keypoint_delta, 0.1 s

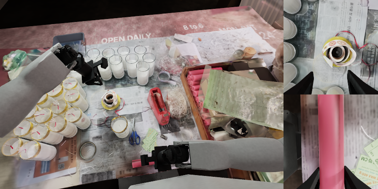R 64 769 41, -36 93 -6, -13 2 99, 33. L -214 593 403, 36 93 10, 25 0 -97, 48. Base. Head -10 62. Camera 802, 0 88 47, 100 0 0

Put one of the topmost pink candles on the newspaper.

R499505503498501519503500483 L500500500501500496499500504 B500500500
